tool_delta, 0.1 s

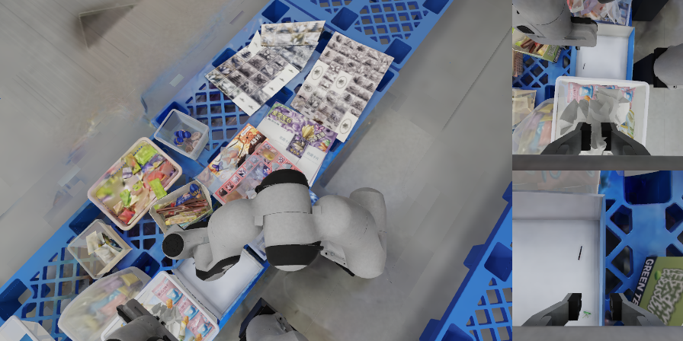R -244 1146 10, 2 100 0, -75 1 66, 32. L -291 928 -214, 0 100 0, 78 0 -62, 10. Camera 1235, 0 96 27, 100 0 0

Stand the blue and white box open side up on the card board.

R512508522499501500502 L500500500500500500490
